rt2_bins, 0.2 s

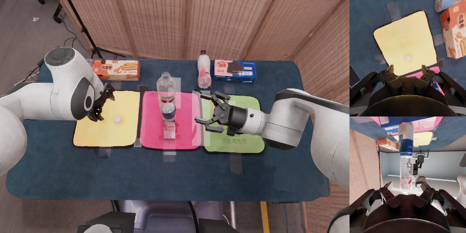R 504 -95 239, 20 98 4, -98 20 0, 85. L 507 270 150, 0 0 -100, 96 -29 0, 85. Camera 241 -27 842, 34 3 -94, 8 -100 0

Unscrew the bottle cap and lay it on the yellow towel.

0 128 128 128 128 128 128 1 128 128 128 128 128 128 1
